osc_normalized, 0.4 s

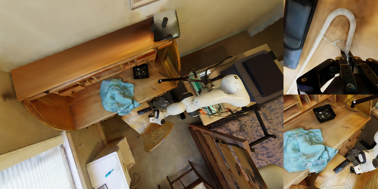R 660 21 -343, 34 -20 -92, -38 87 -32, 8. Camera 720 -140 1063, -6 -14 -99, -93 37 0

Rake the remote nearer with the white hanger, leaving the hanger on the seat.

[0.000, 0.003, -0.005, 0.000, 0.000, 0.000, 1.00]
